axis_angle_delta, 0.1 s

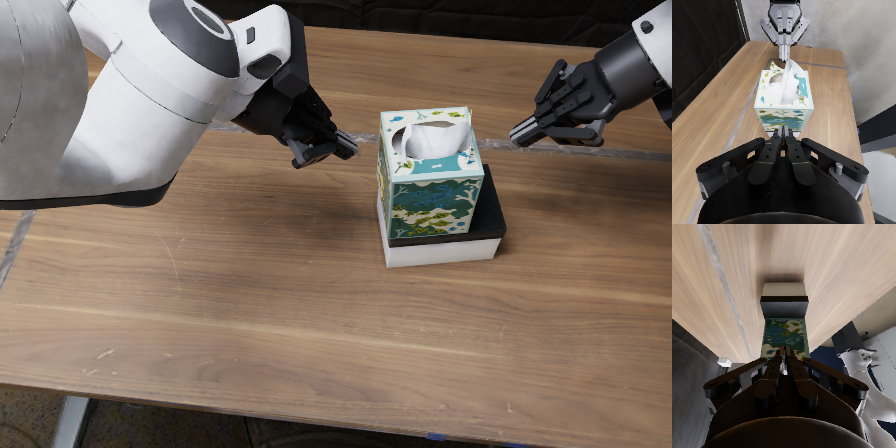R 613 -200 215, -14 69 -71, -98 -19 1, 1. L 569 24 217, 13 -69 -71, -98 -19 0, 1. Camera 88 -16 796, 54 5 -84, 10 -100 0

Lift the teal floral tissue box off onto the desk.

right position: 0.0 0.0 0.0; rotation: -0.26 0.69 0.67 0.1; gripper: 0.0
left position: 0.0 0.0 0.1; rotation: -0.87 -0.18 -0.45 0.1; gripper: 0.0
